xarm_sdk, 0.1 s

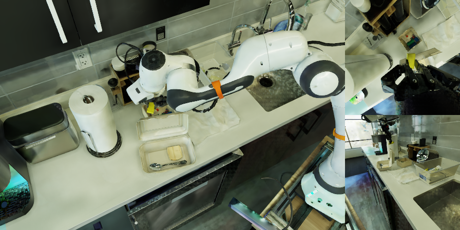R 661 332 268, 24 -12 -96, -80 -58 -13, 27. Camera 106 758 1164, 42 -41 -81, -70 -72 0
arm.set_servo_cartesian([661.2, 331.7, 268.4, -172.3, -13.9, -55.9])
arm.set_gripper_position(257)

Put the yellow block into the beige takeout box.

arm.set_servo_cartesian([633.3, 348.8, 269.7, -174.2, -15.0, -56.4])
arm.set_gripper_position(1)
